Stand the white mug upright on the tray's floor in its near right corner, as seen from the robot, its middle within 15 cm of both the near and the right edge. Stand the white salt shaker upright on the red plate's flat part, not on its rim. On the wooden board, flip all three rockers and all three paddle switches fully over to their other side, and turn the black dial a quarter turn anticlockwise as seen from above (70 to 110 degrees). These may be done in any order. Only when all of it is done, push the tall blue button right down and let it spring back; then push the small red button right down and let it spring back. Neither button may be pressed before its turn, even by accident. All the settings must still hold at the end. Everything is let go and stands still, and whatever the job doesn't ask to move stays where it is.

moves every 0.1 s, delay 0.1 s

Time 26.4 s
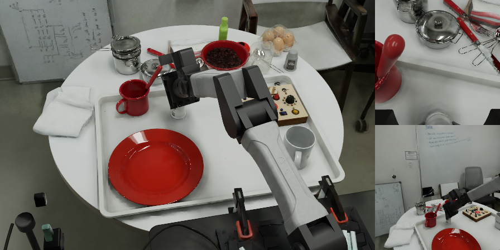C547 R492725485472570566592500539035

R500482500
R500463500
R500444500
R497429498
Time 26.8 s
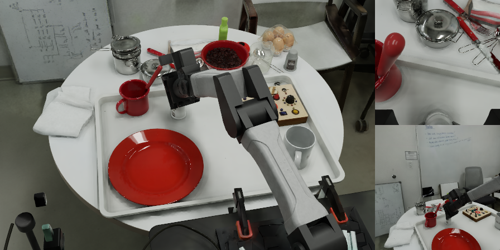C547 R492725484472571565592500539035

R494420497502499501490
R491429487502497501490
R491447475501496501490
R488472460499494500490
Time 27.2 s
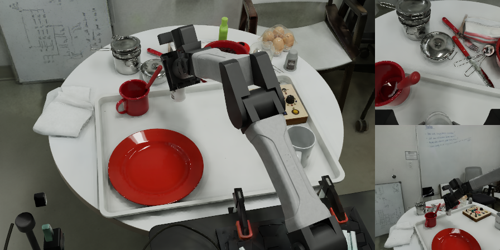C547 R492706484472569567592500540035

R483486454499493500490
R480488460501492501490
R478481465504492502490
R478472470506492504490
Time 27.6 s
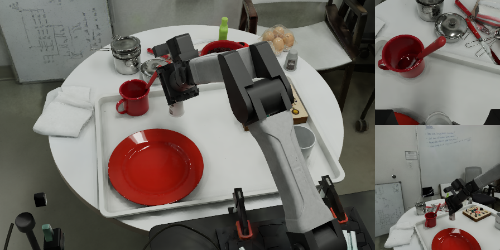C547 R490708467471575560589500545035

R478466470508492504490
R480466483508494505490
R479469481508494505490
R479473477507494505490
